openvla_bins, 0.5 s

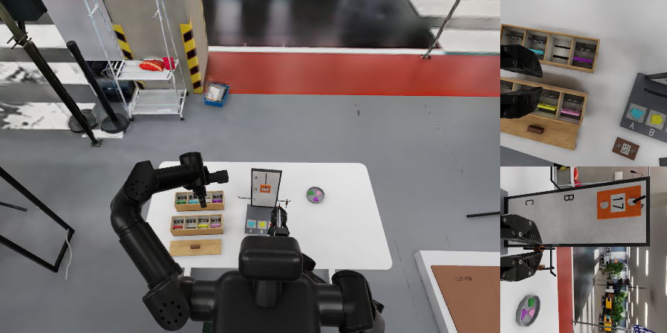R 131 194 1272, 8 -72 69, 100 7 -4, 10. L -214 169 1286, -1 57 82, 23 80 -55, 17. Camera 1324, 0 -57 -82

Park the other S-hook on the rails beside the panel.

128 128 128 128 128 128 0 163 131 107 128 122 118 48
